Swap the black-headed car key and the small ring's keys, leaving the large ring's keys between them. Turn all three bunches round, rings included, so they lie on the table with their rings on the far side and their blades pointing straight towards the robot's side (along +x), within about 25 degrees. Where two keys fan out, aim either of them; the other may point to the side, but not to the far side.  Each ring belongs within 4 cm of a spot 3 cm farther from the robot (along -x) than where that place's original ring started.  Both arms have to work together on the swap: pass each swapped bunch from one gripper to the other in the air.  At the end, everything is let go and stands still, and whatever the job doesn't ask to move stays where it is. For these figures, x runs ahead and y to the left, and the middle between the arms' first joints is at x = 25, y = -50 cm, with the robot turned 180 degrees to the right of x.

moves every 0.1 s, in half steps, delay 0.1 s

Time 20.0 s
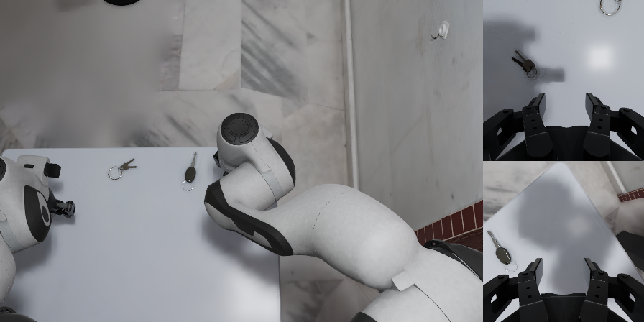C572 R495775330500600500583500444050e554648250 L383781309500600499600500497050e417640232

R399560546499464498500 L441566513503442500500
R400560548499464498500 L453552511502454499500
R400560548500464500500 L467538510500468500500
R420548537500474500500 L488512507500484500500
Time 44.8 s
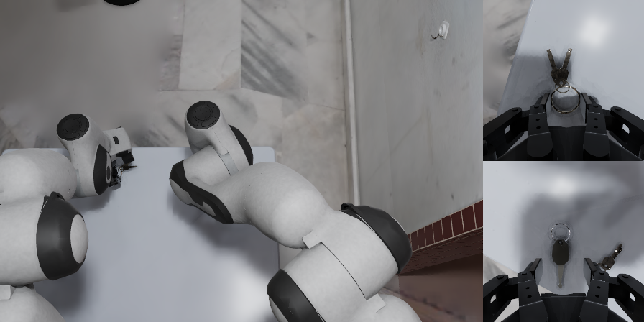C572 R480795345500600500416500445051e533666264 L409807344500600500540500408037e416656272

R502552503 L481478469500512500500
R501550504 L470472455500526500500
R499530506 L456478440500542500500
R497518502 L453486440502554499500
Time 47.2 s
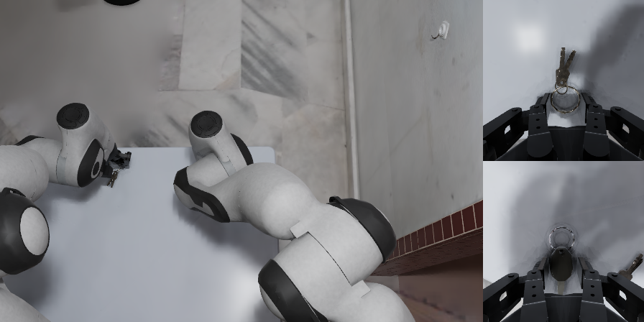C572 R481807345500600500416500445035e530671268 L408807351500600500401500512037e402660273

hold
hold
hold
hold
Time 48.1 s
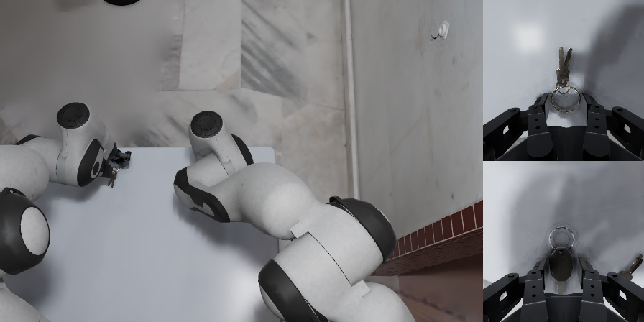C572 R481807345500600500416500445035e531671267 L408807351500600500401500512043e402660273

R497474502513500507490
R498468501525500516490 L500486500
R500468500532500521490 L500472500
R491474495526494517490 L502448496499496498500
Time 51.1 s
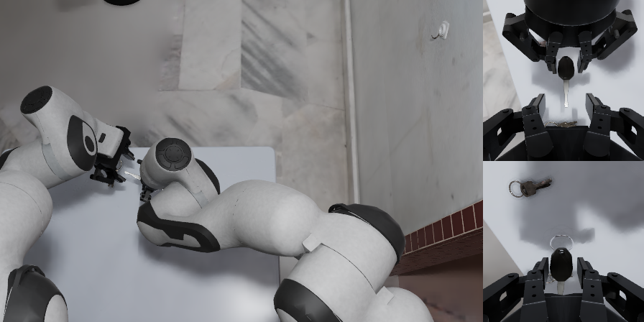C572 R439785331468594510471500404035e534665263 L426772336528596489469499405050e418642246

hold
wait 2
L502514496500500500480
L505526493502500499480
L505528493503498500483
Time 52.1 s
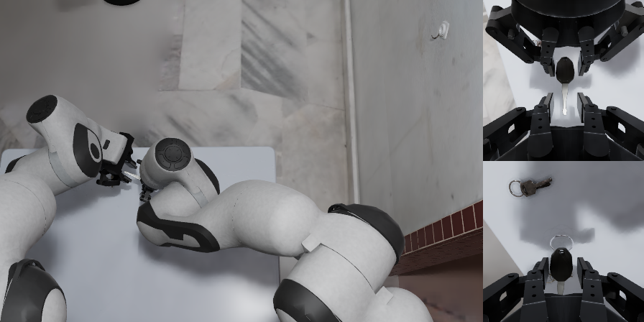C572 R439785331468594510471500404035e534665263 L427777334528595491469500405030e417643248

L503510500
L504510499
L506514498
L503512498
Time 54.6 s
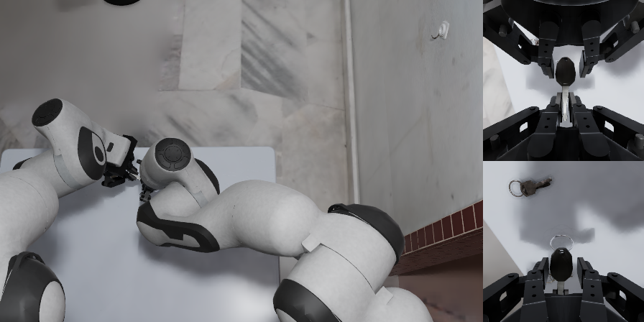C572 R439785331468594510471500404038e534665263 L428781334528596491469500405008e416644250

R502500499500498500510
hold
hold
hold
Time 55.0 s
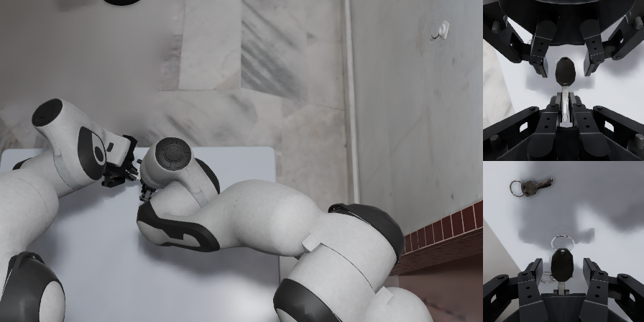C572 R439785331468594510471501404050e534664263 L428781334528596491469500405008e416644250

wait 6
R504484499
R510468497
R531450494498500497500 L482504494500486503492
R545444490 L466506489502472506492
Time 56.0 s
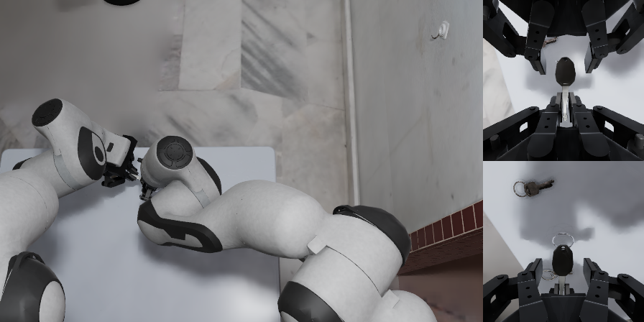C572 R440780331468594510472501404051e536662261 L428781334528596491471499404008e416644250

R576456494496500488500 L436512477503454508492
R596474493494500482500 L424516471503438510492
R606484499494500479500 L415518470505434509492
R602480501496500482500 L421518473505436506492
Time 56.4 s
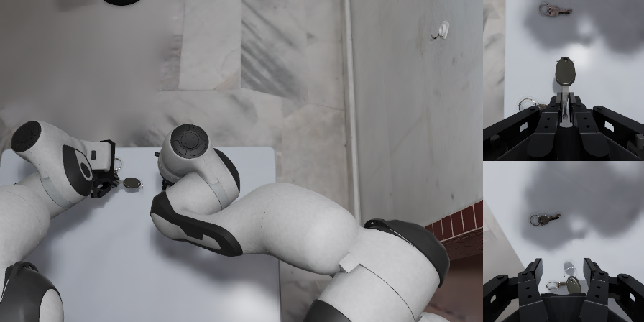C572 R454773329475597507472499404051e543654255 L416783331525597501503500400008e416642246

R602478497495500481500 L423516474507436502492
R603478495495500481500 L421516473508436501492
R603478498495500481500 L419516472509436498492
R603480498494500482500 L421516473510436497492
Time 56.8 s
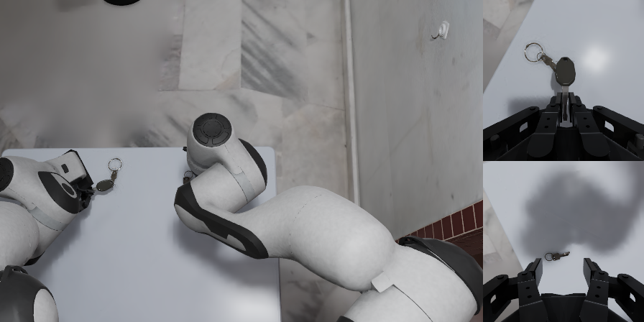C572 R476768329488599503472500404051e550648248 L399787325518597516551504414008e415642244

R580484498495500484500 L420514476512436493492
R558486500496500488500 L422518475514438492492
R524494499 L420518476514438489492
R507498499 L417516478516438488492
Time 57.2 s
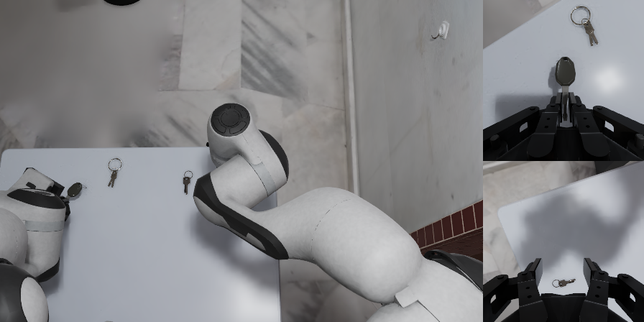C572 R494765329500600499472499404051e555645244 L380790318510594532589506455008e411643245

L430518479513448487492
L439518477513456487492
L469520476507476492492
L489522476503494500492
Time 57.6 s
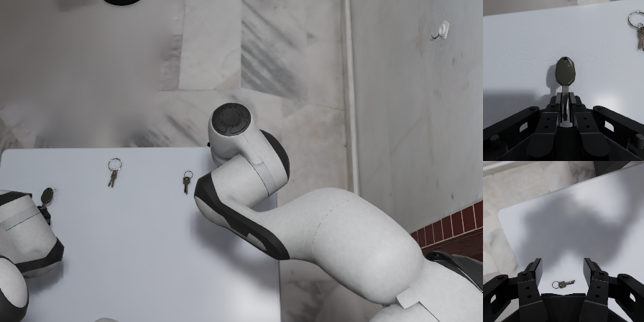C572 R494765328500600499472499404051e555645243 L367793314505591542599500489008e405645248

L505524473
L500522474
L495522474
L498522478
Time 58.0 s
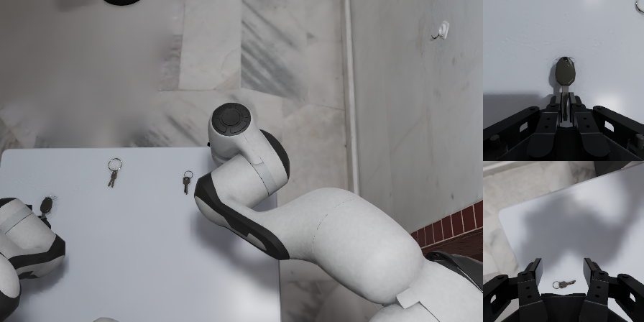C572 R494765329500600499471499404051e555645243 L365798308503590543600500492008e401646250

L500520480
L500518480
L498514484
L499512488
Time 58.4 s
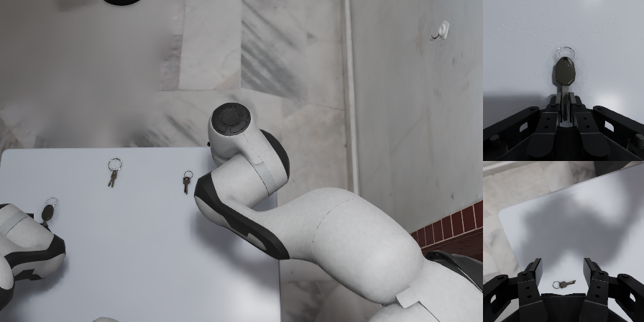C572 R494765329500600499471499404051e555645244 L365802304503590543600500492008e399647251

L499506496
hold
hold
hold
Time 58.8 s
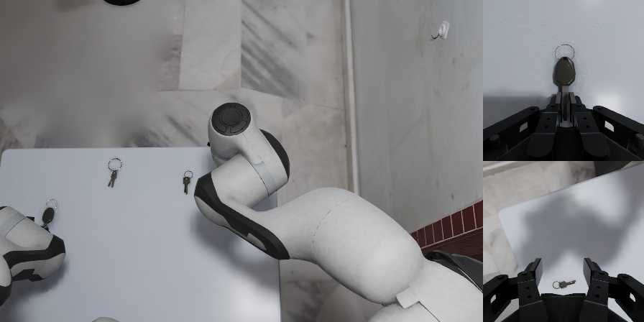C572 R494765329500600499471499404051e555645244 L365803303503590543600500492008e398648251

L500500500502500499522
L500500500502500499522
L499500498500500500521
L499500498500502500513
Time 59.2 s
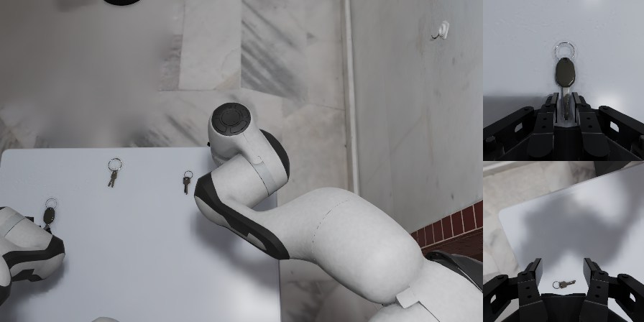C572 R494765329500600499471499404051e555645244 L365803303504590544600500492021e398648251

L500500500500500500505
hold
hold
hold
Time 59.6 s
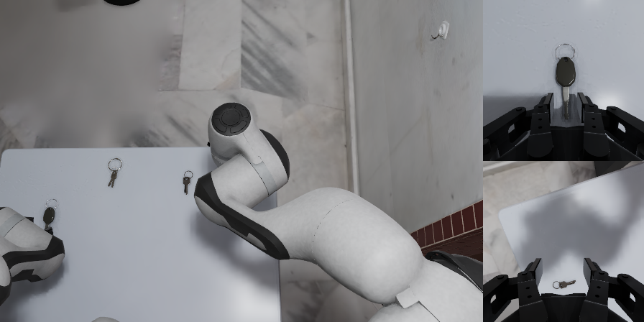C572 R494765329500600499471499404051e555645244 L365803303504590544600500492030e398648251

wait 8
L499492496
L500482490
L499460486500500500540
L499446486500500500540
L502426499499502498537
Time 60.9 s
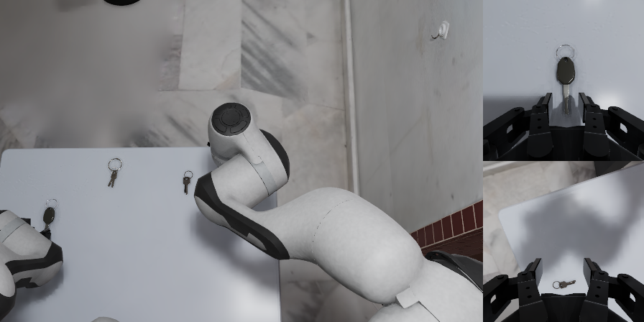C572 R494765329500600499471499404051e555645244 L365798301503590544600500492037e403645246

L505414509499502498529
L503424510499500498520
L505444503499498498512
L503480500
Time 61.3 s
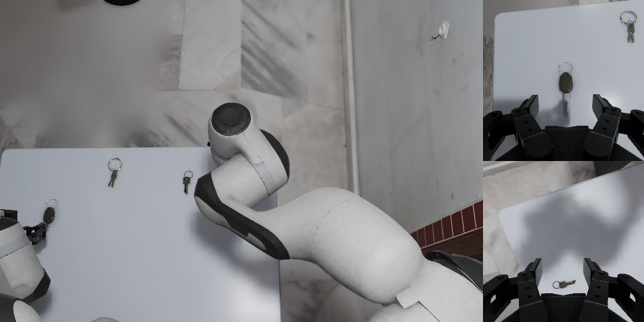C572 R494765329500600499471499404051e555645244 L365783303504590544600500491068e415640233

L498494501
hold
hold
hold
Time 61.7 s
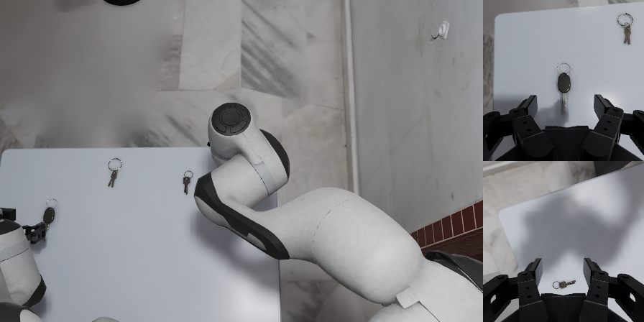C572 R494765329500600499471499404051e555645244 L366781303504590543600499492070e418639231

hold
hold
hold
hold
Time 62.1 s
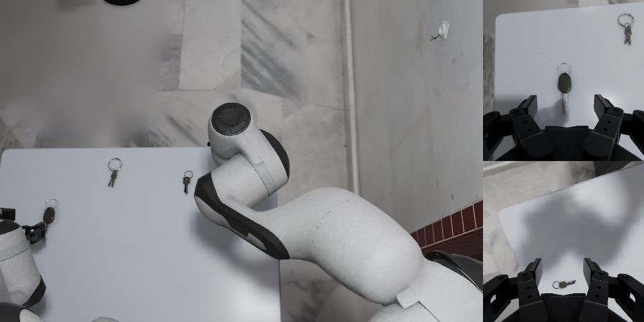C572 R494765329500600499471499404051e555645244 L365781303504590543600499492070e417639231

hold
hold
hold
hold
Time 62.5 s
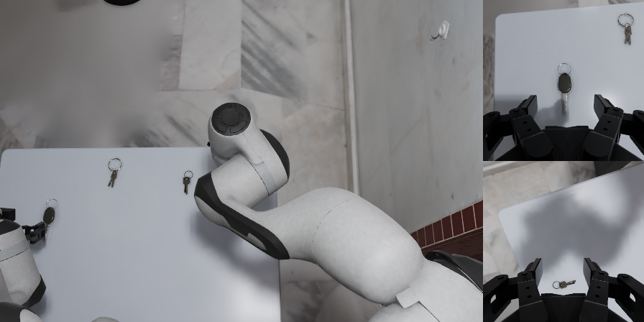C572 R494765329500600499471499404051e555645244 L365781303504590543600499492070e418639231

hold
hold
hold
hold
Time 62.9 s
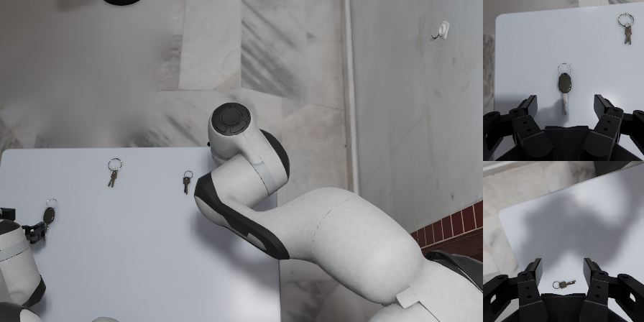C572 R494765329500600499471499404051e555645244 L365781303504590543600499492070e418639231

done
